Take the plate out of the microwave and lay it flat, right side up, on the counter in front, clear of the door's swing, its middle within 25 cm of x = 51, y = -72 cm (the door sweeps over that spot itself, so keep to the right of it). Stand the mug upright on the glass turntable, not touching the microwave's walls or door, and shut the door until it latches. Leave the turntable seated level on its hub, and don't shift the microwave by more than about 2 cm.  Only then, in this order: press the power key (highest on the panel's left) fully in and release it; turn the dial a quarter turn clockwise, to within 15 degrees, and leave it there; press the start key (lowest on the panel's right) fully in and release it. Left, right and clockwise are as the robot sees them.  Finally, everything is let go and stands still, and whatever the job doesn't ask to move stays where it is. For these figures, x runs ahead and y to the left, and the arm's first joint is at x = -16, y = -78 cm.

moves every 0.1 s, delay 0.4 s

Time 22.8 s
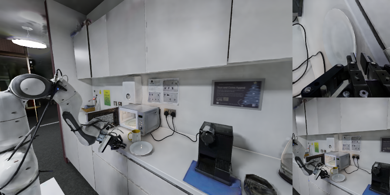C508 R457624448583554515447584490015e369502371

R501502500
R501502500
R501502500
R501502500
R501502500
hold
hold
R500502501
R500502501
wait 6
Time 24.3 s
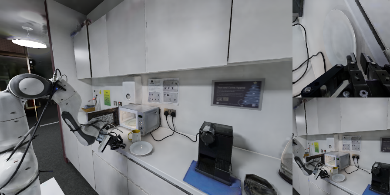C508 R457624447583554515447584490015e369501370

R501499502
R500497503498498499500
R499494505496496497500
R496488508490493494500
R493482511484490491500
R491479514481487490500
R488476515479487489500
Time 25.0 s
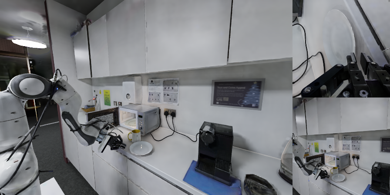C508 R457624447583554515447584489015e369501371

R487476514478486488540
R486476513478486488540
R486479512478486488540
R486482511478487488540
